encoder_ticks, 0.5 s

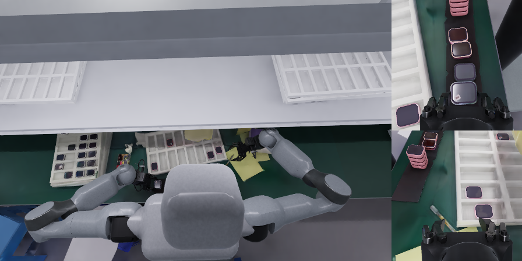R joints -21 16 -36 99 18 -2 -61, 362 -229 103, -5 52 -85, 98 18 5, 69. L joints 61 -12 14 -121 -3 20 44, 204 220 55, -3 -40 -91, -100 8 0, 50. Camera 6 -33 1343, 39 1 -92, -2 -100 -2
1812,2230,1637,3176,2250,2025,1350,69,2741,1913,2213,672,2019,2277,2549,50

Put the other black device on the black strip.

1812,2230,1637,3176,2250,2025,1350,70,2753,1915,2222,670,2031,2270,2536,38
